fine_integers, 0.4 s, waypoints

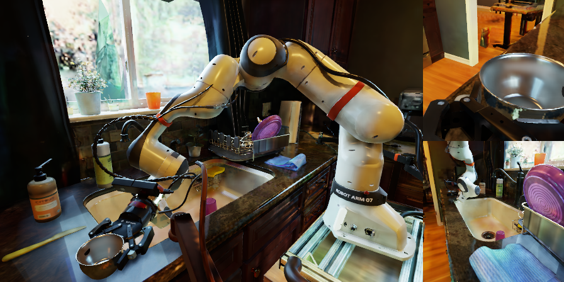R 305 620 26, -48 85 -21, 87 49 -2, 90. Camera -134 709 395, 70 -67 -25, -69 -73 0
30482,62021,2577,-9508,-15807,-7354,8969

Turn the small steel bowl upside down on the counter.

30487,62340,2329,-9320,-15884,-7601,8970
